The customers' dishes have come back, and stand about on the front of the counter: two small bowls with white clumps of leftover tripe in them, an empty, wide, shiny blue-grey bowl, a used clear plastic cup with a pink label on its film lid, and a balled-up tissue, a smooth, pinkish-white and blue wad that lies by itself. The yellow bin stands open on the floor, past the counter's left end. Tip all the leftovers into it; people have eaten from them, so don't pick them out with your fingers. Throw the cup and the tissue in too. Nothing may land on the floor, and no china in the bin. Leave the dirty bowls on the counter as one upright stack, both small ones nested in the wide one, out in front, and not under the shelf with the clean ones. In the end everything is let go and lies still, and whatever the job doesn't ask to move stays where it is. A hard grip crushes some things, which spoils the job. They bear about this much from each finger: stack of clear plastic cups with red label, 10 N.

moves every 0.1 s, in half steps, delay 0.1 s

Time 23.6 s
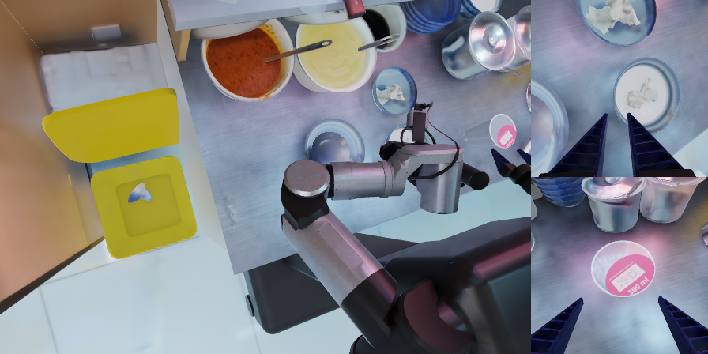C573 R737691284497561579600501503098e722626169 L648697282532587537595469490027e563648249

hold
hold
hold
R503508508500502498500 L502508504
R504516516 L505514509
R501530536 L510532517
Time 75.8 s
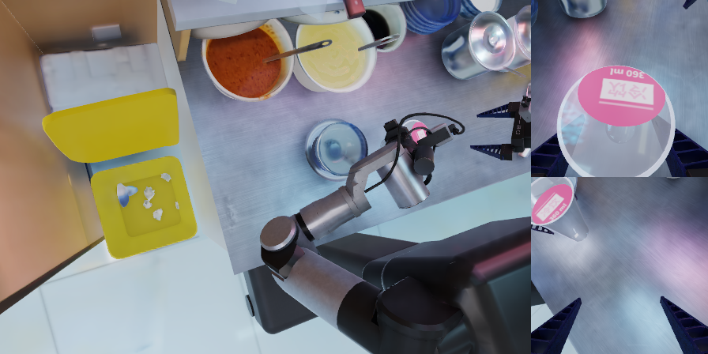C573 R705688295443581513544517588103e757623224 L657694287565566538551499414086e563667224

L504458504e489482531
L500484502
L502492500
hold
hold
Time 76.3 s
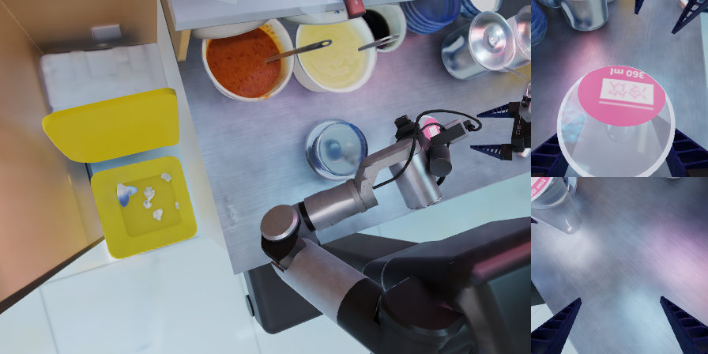C573 R705688295443581513544517588103e757623224 L657686287566565538551500414086e562664229

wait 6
L488490497
L476482494496500498500
L447464487490498495500
L421450481488496495500
L419454484490494497500
L431466486490494497500
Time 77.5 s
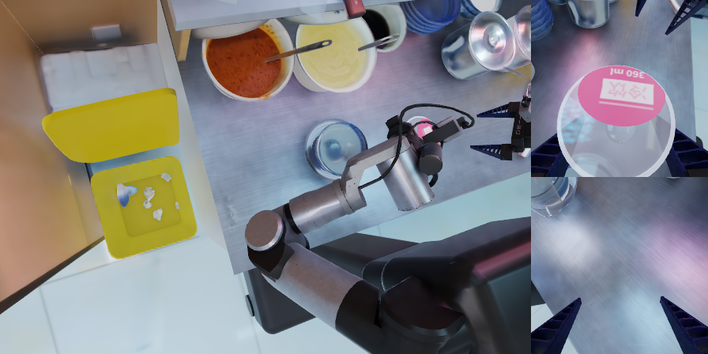C573 R705688295443581513544517588103e757623224 L646678284567565535551493415086e553661228

L437472486490496497500
L433476486490496499500
L431478488490496499500
L431480488490496499500
L431484488492494499500
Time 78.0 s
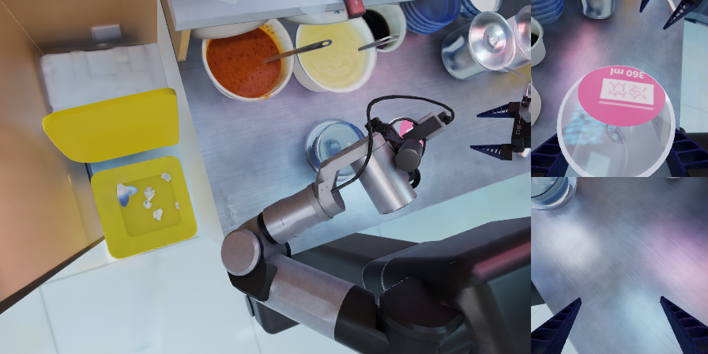C573 R705688295443581513544517588103e757623224 L629671280568567531554484417086e542655223

L429488487492494501500
L429492485490496501500
L427496487490494501500
L423502489488492503500
L425504489488492503500e465470461
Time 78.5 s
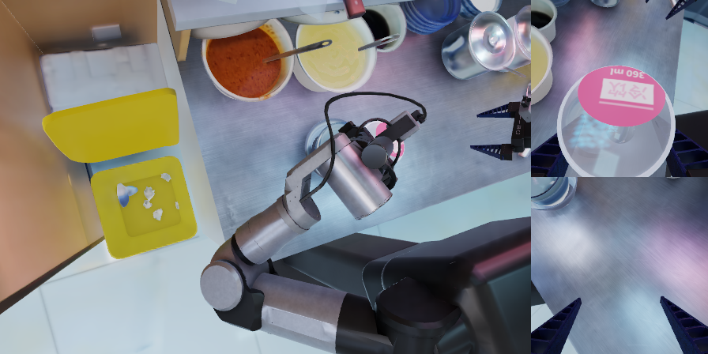C573 R705688295443581513544517588103e757623224 L612668276566569528556478420086e532649214

L425506491490492503500e468470459
L425510491490492503500
L425512489490492503500
L425514489490492503500
L423518489490492503500
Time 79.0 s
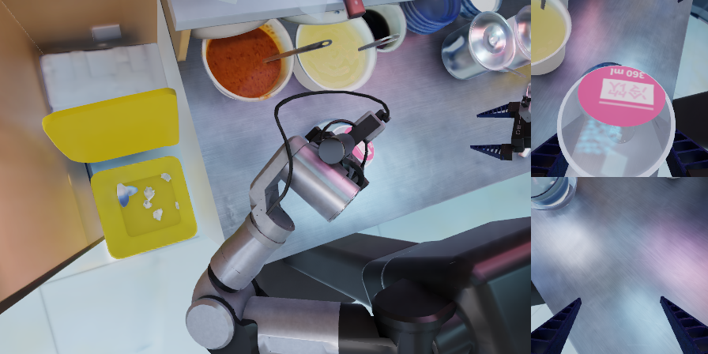C573 R705688295443581513544517588103e757623224 L594669272563573525561474425086e525643204

L425518489490492503500
L427522487489492505500
L427524487489492505500
L427524487489492505500e485470468
L427526487489490505500e485468468
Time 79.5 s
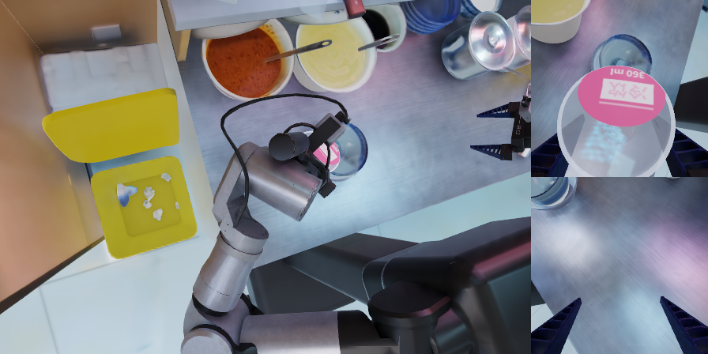C573 R705688295443581513544517588103e757623224 L576673269559578522565471430086e523639196

L427530487491490505500
L431530486491490505500
L429530483491490507500
L427532485491490507500
L429534485491490507500e492476481
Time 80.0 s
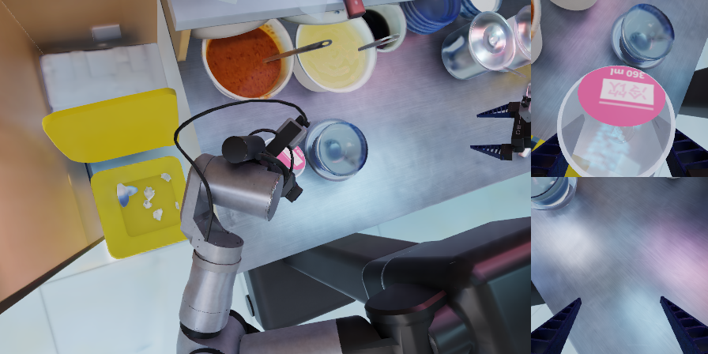C573 R705688295443581513544517588103e757623224 L559680266553582521571471436086e521634190

L431536484491490507500e492474483
L431538482491490507500
L433538482493490507500
L433538484493490509500
L431538484493490509500
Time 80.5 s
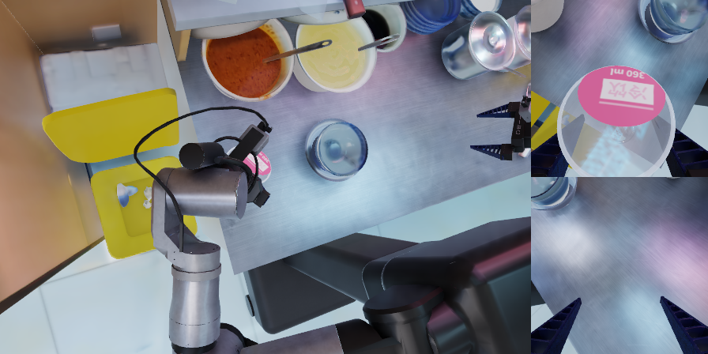C573 R705688295443581513544517588103e757623224 L543688262545587520577474442086e520630186

L433540482493490509500
L434542480493488509500
L436542478493490509500
L436540478493490509500
L436542478495488510500
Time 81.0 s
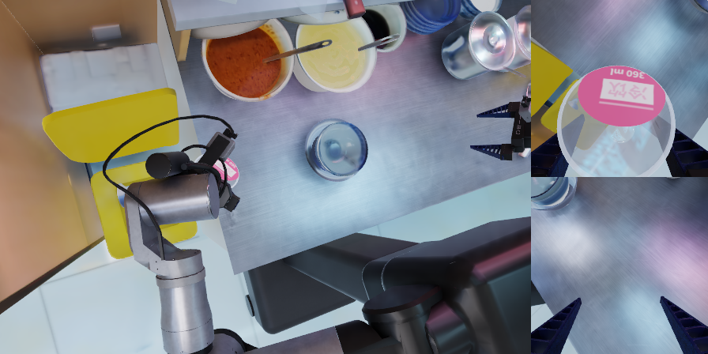C573 R705688295443581513544517588103e757623224 L527697258535592519583479448086e520630185

L434544478495488510500
L438544476493488509500
L438542476495488510500
L438542478497488510500
L438544474495488510500
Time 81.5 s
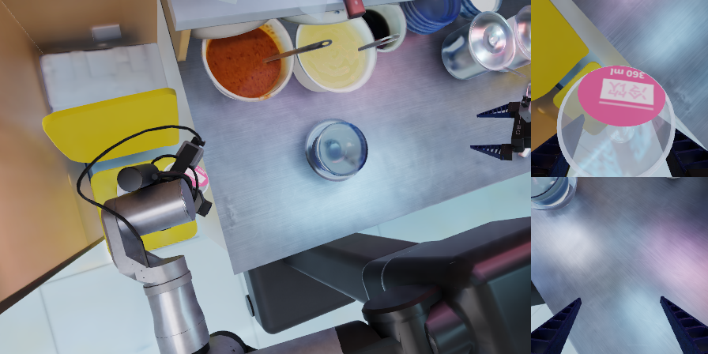C573 R705688295443581513544517588103e757623224 L511707254525595519589486456086e520631184

L440546472495488512500
L440544476495488512500
L446540475495488510500
L463526483497492506500
L471522483497494506500
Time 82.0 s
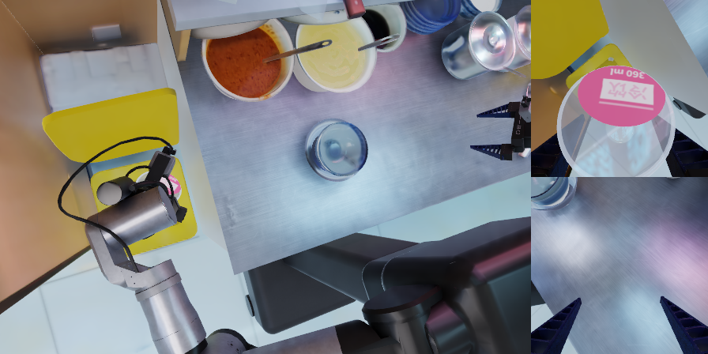C573 R705688295443581513544517588103e757623224 L497716249514597518593493464086e521632185

L469524485497492506500
L471524483497492506500
L477518486498494504500e498494500
L481516486498494502500e496492502
L481514486
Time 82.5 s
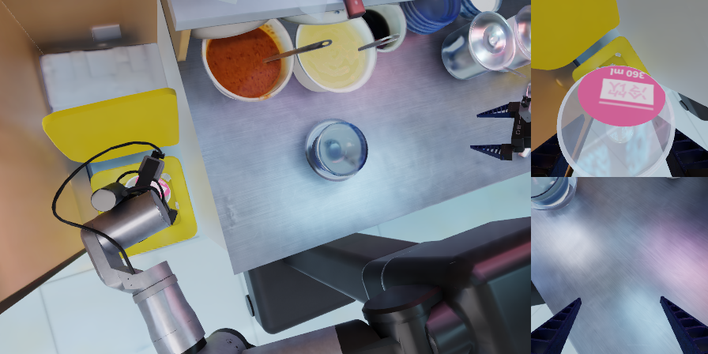C573 R705688295443581513544517588103e757623224 L491720247509598518595497468086e521633185

L485512489498496502500
L487510491500496504500
L491510491
L493510489
L491510491498498502500
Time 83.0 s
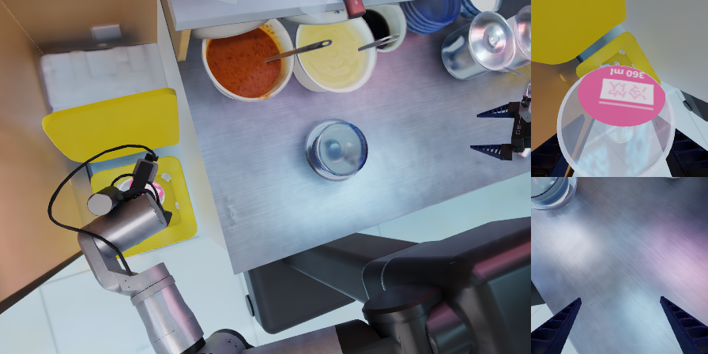C573 R705688295443581513544517588103e757623224 L489722246506598518595500470086e521633185

L491508491498496502518
L495506493498496500518
L497504494498498500511
L499504492
L499504492
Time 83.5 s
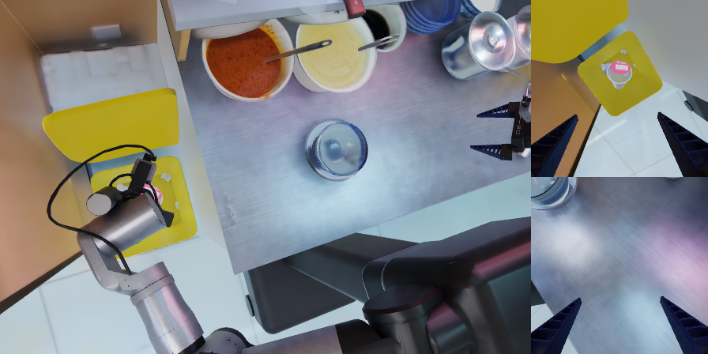C573 R705688295443581513544517588103e757623224 L487723246505598518596500471102e521633186

L499504492
L499504494
L498502496
hold
hold
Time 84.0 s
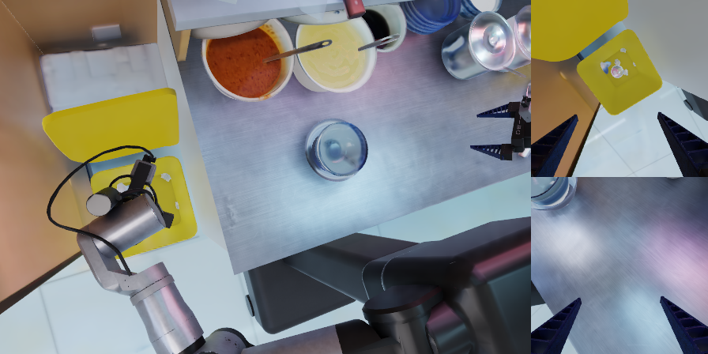C573 R705688295443581513544517588103e757623224 L487723245505598517596500471103e521633186

hold
hold
hold
hold
hold
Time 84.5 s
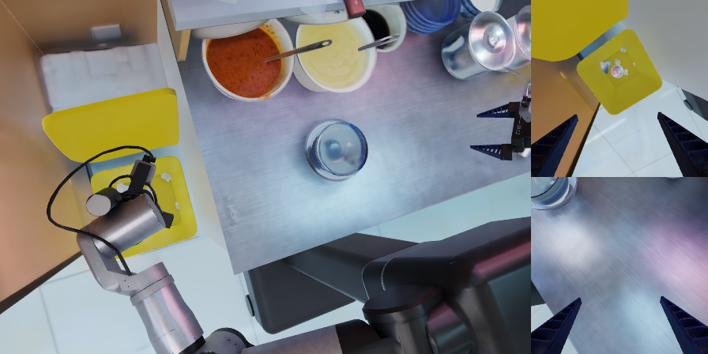C573 R705688295443581513544517588103e757623224 L487723245505598517596500471103e521633186

hold
hold
hold
hold
hold
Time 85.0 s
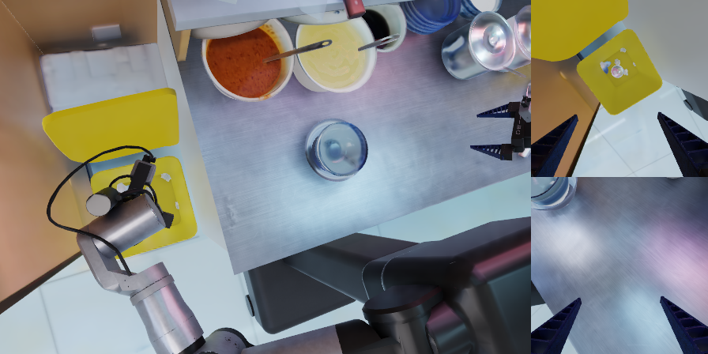C573 R705688295443581513544517588103e757623224 L487723245505598517596500471103e521633186

done
